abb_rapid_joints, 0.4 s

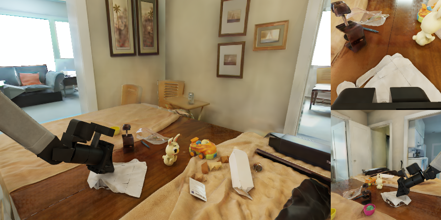R joints 16 89 32 25 0 1, 367 109 33, 81 24 -53, 28 -96 -1, 0. Camera 126 -466 437, 63 72 -29, 76 -65 0
MoveAbsJ [16.3,89.1,32.0,25.2,-0.3,0.6], vmax, fine, tool0;
g_MoveTo 0.0;

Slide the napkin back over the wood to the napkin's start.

MoveAbsJ [15.3,90.2,32.5,23.4,-0.2,-0.5], vmax, fine, tool0;
